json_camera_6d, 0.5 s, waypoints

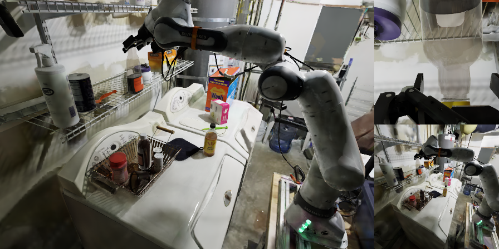R -258 -341 885, -72 30 63, -49 43 -76, 84. Camera 686, 5 -86 -51
{"arm": {"position": [-0.258, -0.341, 0.885], "rotation": [0.499, 0.852, 0.155, -0.489, 0.425, -0.761], "gripper": 0.084}}

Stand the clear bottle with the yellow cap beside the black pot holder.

{"arm": {"position": [-0.258, -0.343, 0.892], "rotation": [0.494, 0.856, 0.155, -0.490, 0.422, -0.763], "gripper": 0.084}}
